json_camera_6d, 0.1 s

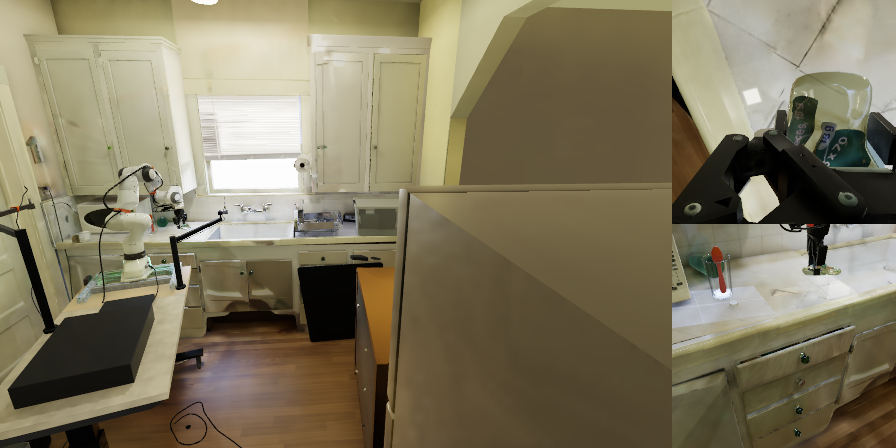R -1277 23 2589, 1 95 31, 23 -31 92, 60. Camera 1070, 0 -95 -30
{"arm": {"position": [-1.277, 0.023, 2.589], "rotation": [-0.974, -0.061, 0.218, 0.226, -0.306, 0.925], "gripper": 0.060}}

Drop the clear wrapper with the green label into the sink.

{"arm": {"position": [-1.275, 0.021, 2.587], "rotation": [-0.974, -0.060, 0.217, 0.225, -0.305, 0.925], "gripper": 0.020}}
